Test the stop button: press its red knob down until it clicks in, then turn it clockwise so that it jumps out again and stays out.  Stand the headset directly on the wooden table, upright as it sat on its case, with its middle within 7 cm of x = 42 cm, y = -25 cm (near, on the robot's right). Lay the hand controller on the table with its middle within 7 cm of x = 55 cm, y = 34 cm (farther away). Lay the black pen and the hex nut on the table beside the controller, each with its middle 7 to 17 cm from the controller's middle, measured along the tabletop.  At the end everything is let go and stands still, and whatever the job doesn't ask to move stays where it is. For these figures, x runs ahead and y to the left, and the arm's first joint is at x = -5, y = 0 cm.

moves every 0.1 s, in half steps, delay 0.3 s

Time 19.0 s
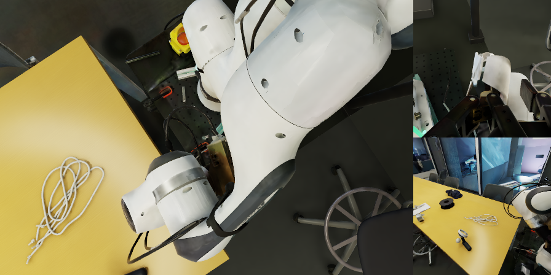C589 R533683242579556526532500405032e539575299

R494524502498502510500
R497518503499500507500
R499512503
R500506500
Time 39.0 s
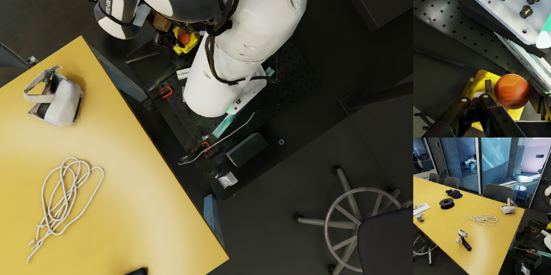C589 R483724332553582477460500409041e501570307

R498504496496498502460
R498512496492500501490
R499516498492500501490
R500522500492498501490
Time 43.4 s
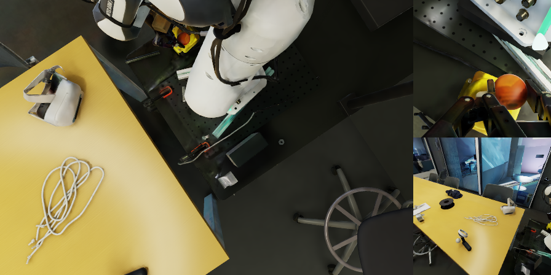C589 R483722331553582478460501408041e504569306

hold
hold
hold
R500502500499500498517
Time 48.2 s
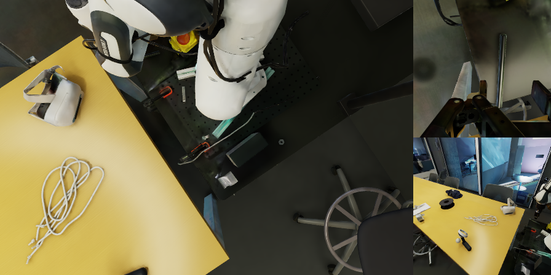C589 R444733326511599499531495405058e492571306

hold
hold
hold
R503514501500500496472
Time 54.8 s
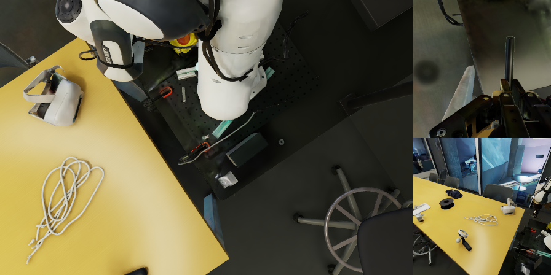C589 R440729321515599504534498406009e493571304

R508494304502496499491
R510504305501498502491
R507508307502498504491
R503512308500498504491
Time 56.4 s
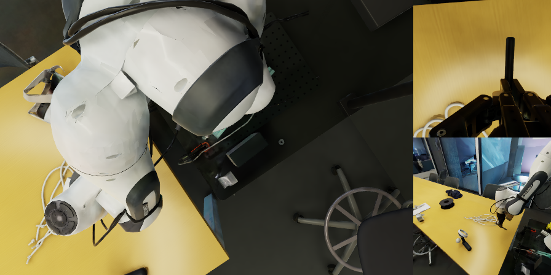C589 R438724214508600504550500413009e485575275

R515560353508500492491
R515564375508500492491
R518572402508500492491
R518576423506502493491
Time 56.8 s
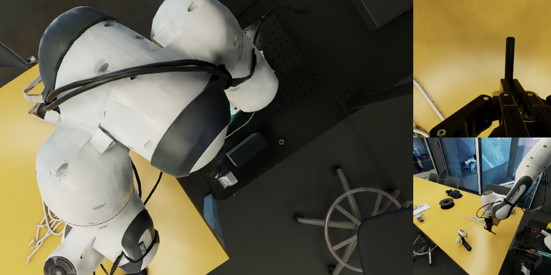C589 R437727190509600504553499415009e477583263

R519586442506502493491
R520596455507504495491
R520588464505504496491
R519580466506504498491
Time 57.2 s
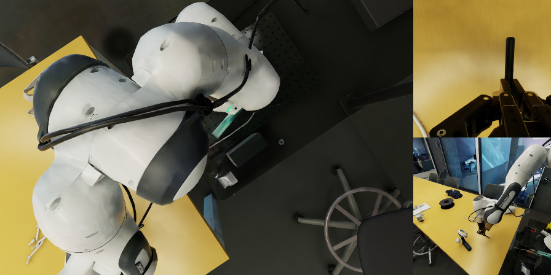C589 R437734179510599505554499416009e472590255

R519564468
R518552471
R520540475
R521532476
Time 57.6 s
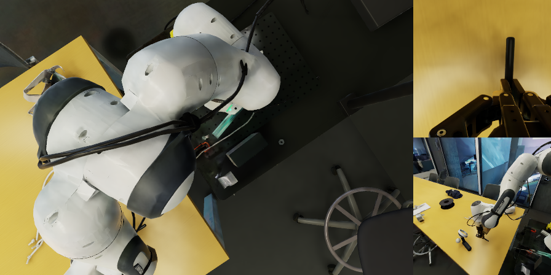C589 R437743178511599507554500416009e468596250

R521528478
R524526479
R525528481
R525528481
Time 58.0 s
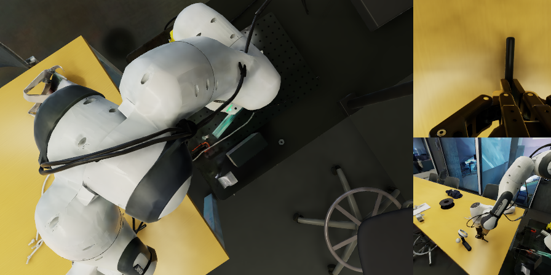C589 R436744177511599507554500416009e467598249

R521526483
R512518488
R504510494
hold
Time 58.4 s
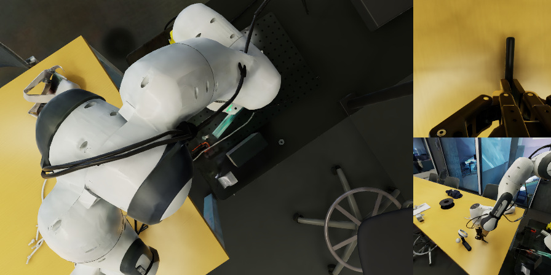C589 R439747175511599508553500415009e468599247

R494496502
R497496503
R501496502
R503496503
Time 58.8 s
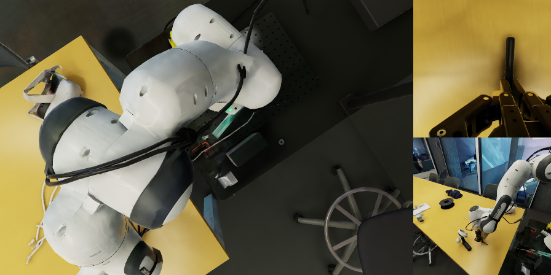C589 R439748174511599508553501415009e468601246

R503496503
R503496503
R503496503
R503496503
R503496503
R503496503
R503496503
R503496503
R502496504
R502496504
R502498504
R502498504
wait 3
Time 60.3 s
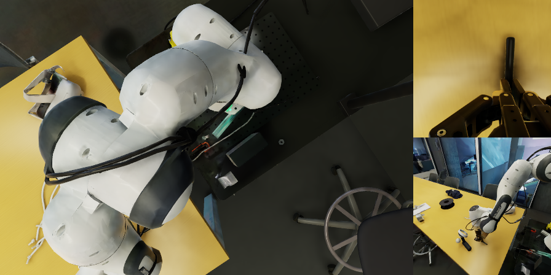C589 R439748174511599508553501415009e468600246

hold
R500500500500500500526
R500500500500500500526
R500500500500500500525
R500500500500500500515
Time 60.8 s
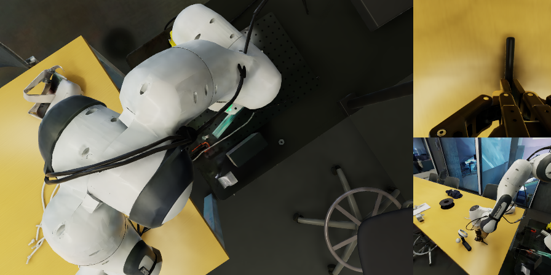C589 R439748174511599508553501415010e468600246

R500500500500500500506
hold
hold
hold
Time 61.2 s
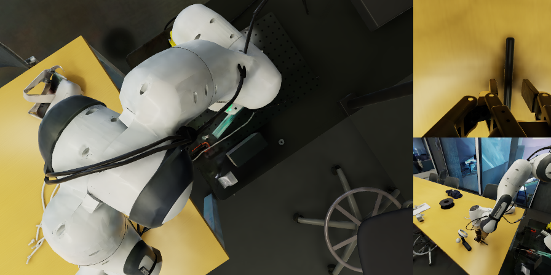C589 R439748174511599508553501415035e468600246

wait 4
R501484502
R502466504
R510434509
R520406516
R554394532500498500500
R584392545500496500500
R626410563501494502500
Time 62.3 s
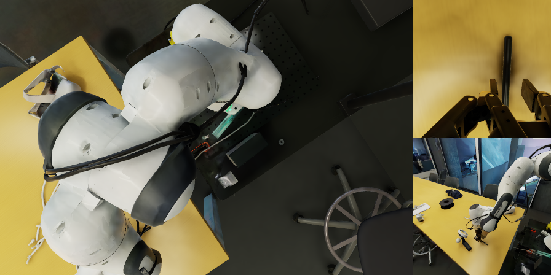C589 R439742174510599507553501415035e470596249

R652428575502492504500
R670446581500494506500
R676458579499494507500
R674464575495496509500
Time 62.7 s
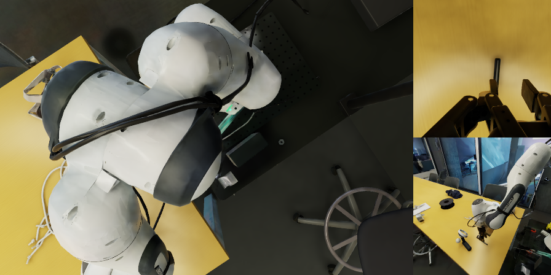C589 R453728180509599508558501418035e480585257

R668468571495496509500
R665466568493496509500
R663466565493496509500
R662464563491496510500
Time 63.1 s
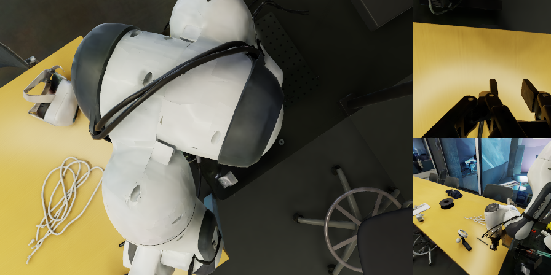C589 R480724192506599511563505423035e494576267

R662464561490494508500
R660466563490494508500
R659468564490494508500
R656472569490494508500
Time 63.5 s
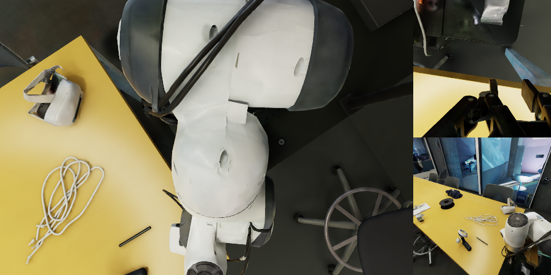C589 R506721204501599511568507427035e507571278

R657474571490494508500
R656478578492494508500
R656482585494494507500
R650488591496494506500
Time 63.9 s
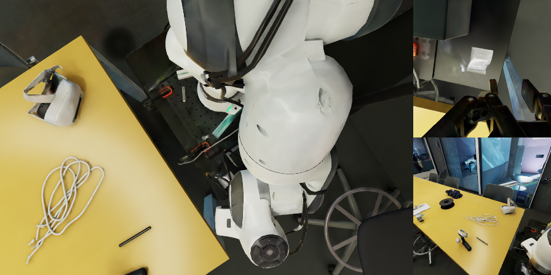C589 R530719216497599510572509431035e518570290

R647492595496494506500
R629504592498494505500
R615514589497496503500
R584532582499496503500
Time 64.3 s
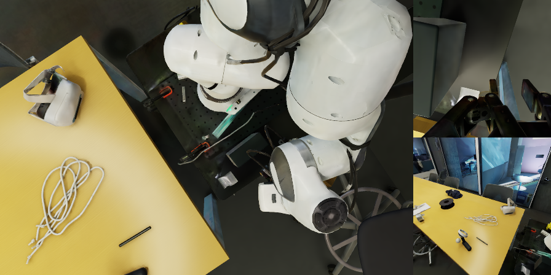C589 R551719230491599507576511436035e523570301

R563550578500496500500
R543560567501496497500
R530568557
R528556541503500492500
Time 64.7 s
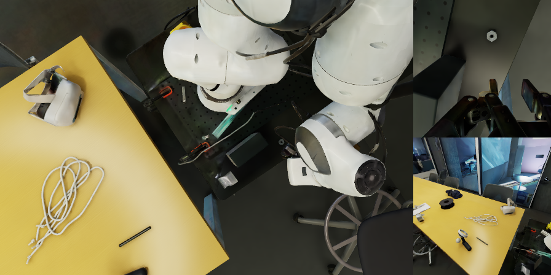C589 R562723244485599505578515439035e525571303

R535546531504502490500
R544526518505504487500
R550512512505504487500
R551502503503504486500
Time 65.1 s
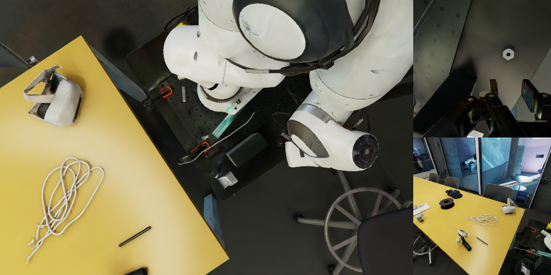C589 R559732251480598503580518442035e526571295

R549496497502504488500
R547494493500504489500
R546494492498504490500
R541496494499504492500
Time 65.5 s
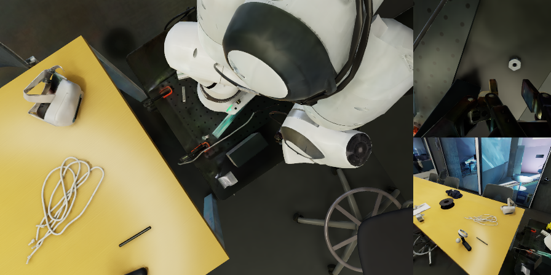C589 R559734253482598506580518442035e525571288

R527498497500502494500
R514500498
R504500500
hold
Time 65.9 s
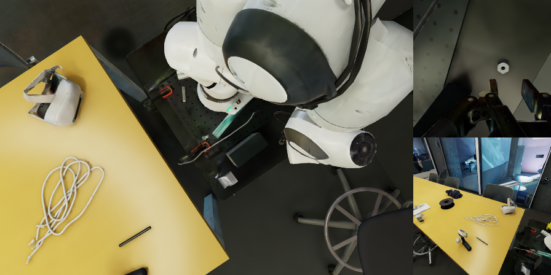C589 R564733252486599504580514441035e524571286

hold
hold
hold
hold
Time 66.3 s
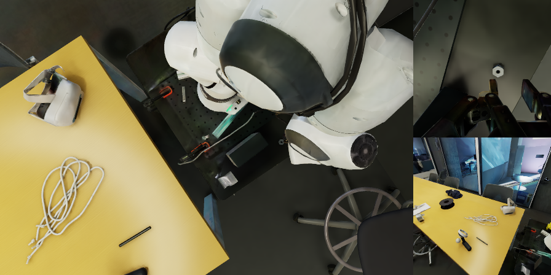C589 R565733253487599505580514441035e524571285

hold
R497500499
R497500497
R497500497
R497500497
R497500497
R497500497
R497500499
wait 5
R496512502
R493526503
R489550511
R493570525510504494500
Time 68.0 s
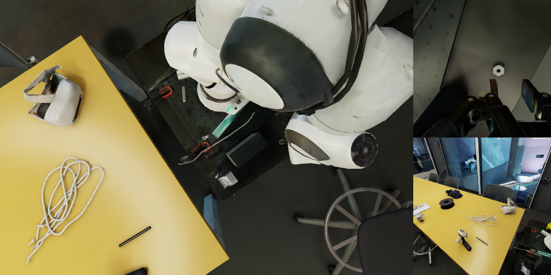C589 R565733252486599503580514442035e523571283

R500578532511504489500
R505576533508504488500
R507560523507504491500
R510544513505502496500
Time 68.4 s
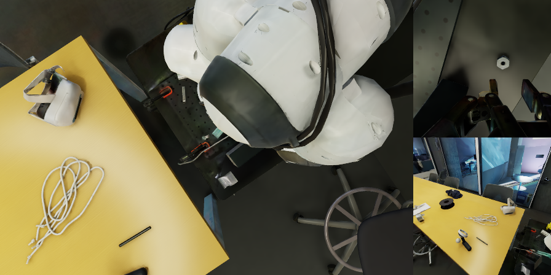C589 R561739251487599499581510442035e521574271

R510532504
R511524500501502497500
R509518501
R507514501
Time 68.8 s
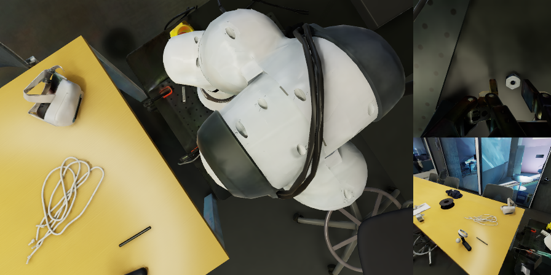C589 R561746254491600501581508442035e521579258

R504512500
R504510500
R503510501
R503508501
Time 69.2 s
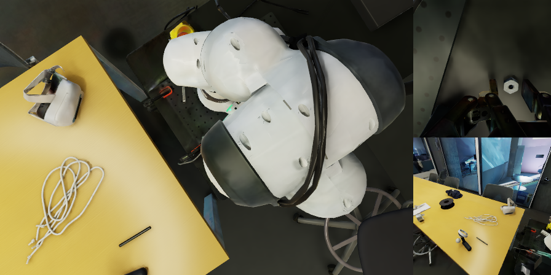C589 R561747254492600501581507442035e522581256

R503508501
R503506501
R501504502
hold
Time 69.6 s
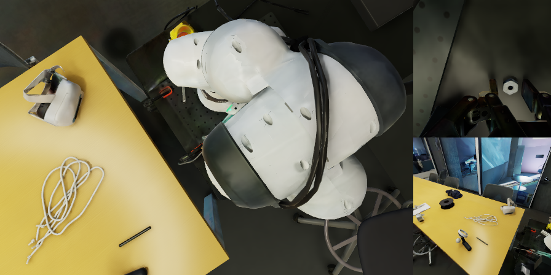C589 R562748254492600501581508442035e523581256

hold
hold
R500500500500500500464
R500502500500500500465
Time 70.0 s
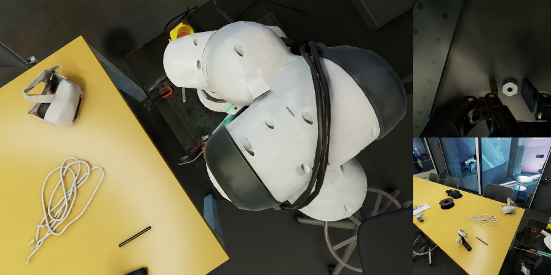C589 R562748254492600502581508441035e523582255

R498502501501500502468
R495502504501500502478
R495502504501500502483
R495502504501500502483
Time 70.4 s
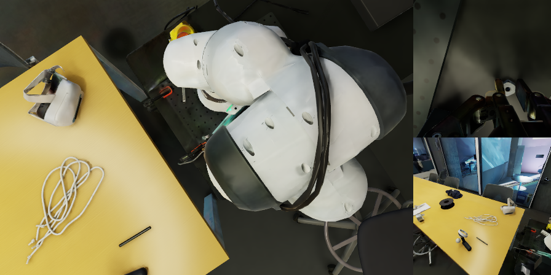C589 R562748254492600502581507441017e523582255

R495502504501500502483
R495502504
R495502504
R495502504
R495502504
R495502504
R495502504
R495502504
R495502504
R495502504
R495502504
R495502504
R495502504
R496484502502500506490
R498468501505500507490
R502432484503496507490
R501400461499494507490
R495374431491494504490e524420789
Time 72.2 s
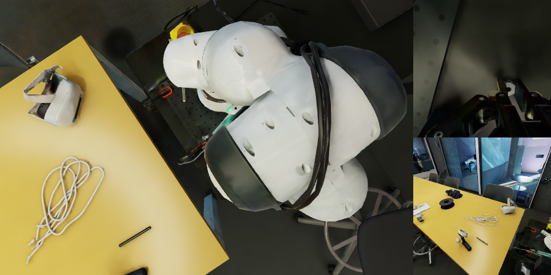C589 R563748255491600505579510440016e522580257

R484358414484492502490e536434833
R456360395484492502490e539454824
R441358379484492502490e531472801
R411366359485492500490e522484751
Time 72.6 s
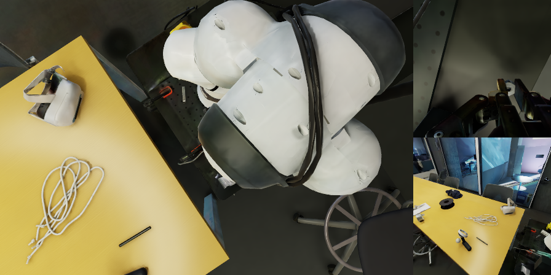C589 R569738253493599509579512439016e521575269

R388378345484490498490e514494691
R366402343487490499490e506498614
R351434354492492501490
R348466373
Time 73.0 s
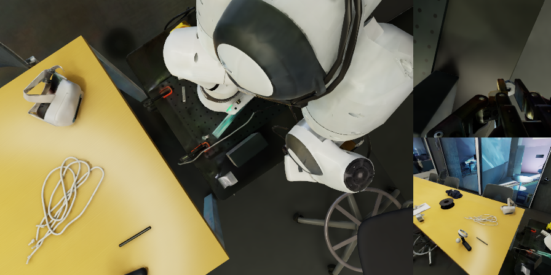C589 R561725237492600506579510439016e523571290

R352486382
R357498384504494500490
R362506382504494498490
R366514380503496497490
